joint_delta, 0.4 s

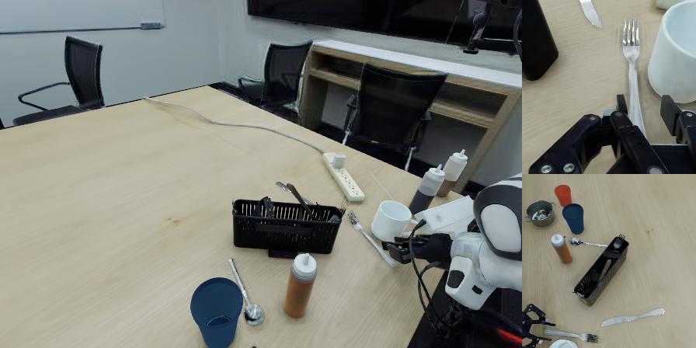R joints 16 29 11 -158 -128 123 2, 360 52 51, 68 -35 -65, -47 -88 -1, 38. Camera 367 607 546, 48 -66 -58, -78 -62 5

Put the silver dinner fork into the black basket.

R501544497527496493506501
